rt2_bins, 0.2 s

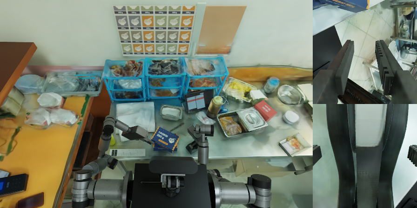R 379 -224 56, 12 -19 -97, -81 -58 1, 84. L 305 102 219, -15 -71 -69, -20 -66 72, 21. Camera -116 42 1284, 56 3 -83, 3 -100 -1

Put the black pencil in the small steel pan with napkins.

0 128 128 155 128 128 128 21 128 128 128 128 128 128 195
